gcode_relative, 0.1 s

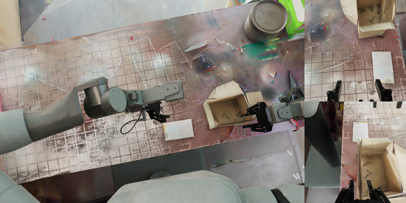R 196 -281 78, 0 71 -70, 100 0 0, 25. L 288 -41 91, -1 -57 -82, -100 2 0, 70. Camera 151 19 961, 17 -3 -98, -17 -99 0

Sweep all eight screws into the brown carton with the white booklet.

T1 G91 G1 X-0.2 Y-0.1 Z2.0 A0.0 B0.0 C0.0 S31.5
T2 G91 G1 X0.0 Y0.0 Z0.0 A0.0 B0.0 C0.0 S70.2
